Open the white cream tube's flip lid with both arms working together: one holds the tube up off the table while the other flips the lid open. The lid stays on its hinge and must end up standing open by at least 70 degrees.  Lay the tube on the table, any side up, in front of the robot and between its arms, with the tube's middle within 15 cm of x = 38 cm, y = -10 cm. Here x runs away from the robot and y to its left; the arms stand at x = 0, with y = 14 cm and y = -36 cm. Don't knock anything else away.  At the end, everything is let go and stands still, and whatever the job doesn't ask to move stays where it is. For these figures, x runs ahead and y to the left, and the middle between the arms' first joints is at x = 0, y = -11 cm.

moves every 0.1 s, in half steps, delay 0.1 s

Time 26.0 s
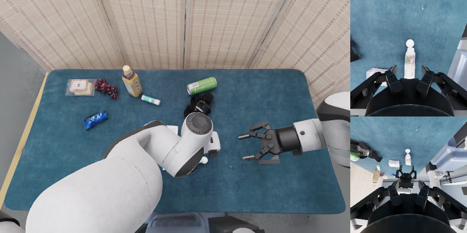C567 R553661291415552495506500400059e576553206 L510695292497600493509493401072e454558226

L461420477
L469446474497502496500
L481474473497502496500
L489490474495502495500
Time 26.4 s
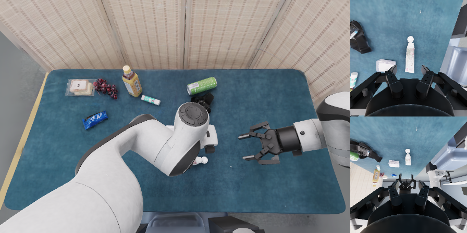C567 R553661291415552495506500400059e576553206 L505684292496600494509495401072e450554217

L493500477495502495500
L495500479495502495500
L496500481495502495500
L498498482495502495500
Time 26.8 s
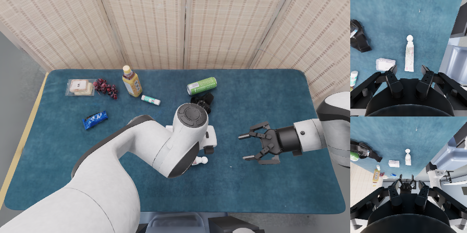C567 R553661291415552495506500400059e576553206 L505684291496600494509494401072e449554216

L496498483495502495500
L495496489
L497496494
L498496498
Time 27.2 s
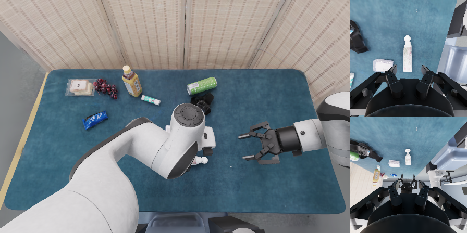C567 R553661291415552495506500400059e576553206 L504684289498600491508492401072e449554215

hold
hold
hold
hold
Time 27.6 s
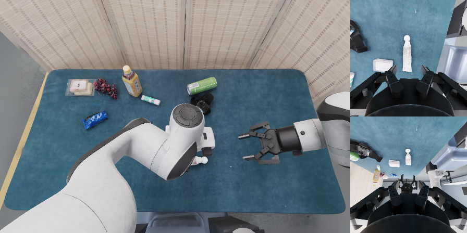C567 R553661291415552495506500400059e576553206 L504683289499600492508492401072e448554215

hold
hold
hold
hold
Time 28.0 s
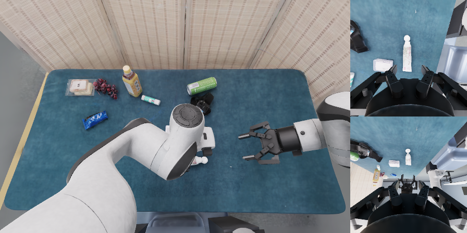C567 R553661291415552495506500400059e576553206 L504683289499600492508492401072e448554215

hold
hold
hold
hold
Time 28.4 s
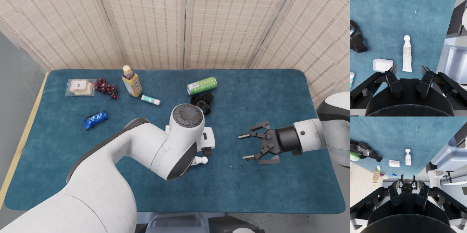C567 R553661291415552495506500400059e576553206 L504683289499600492508492401072e448554215

hold
hold
hold
hold
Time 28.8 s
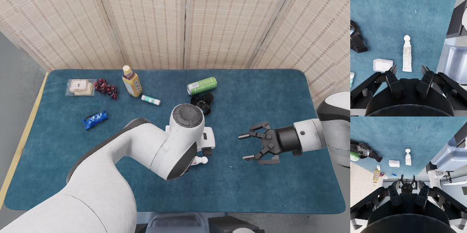C567 R553661291415552495506500400059e576553206 L504683289499600492508492401072e448554215

done
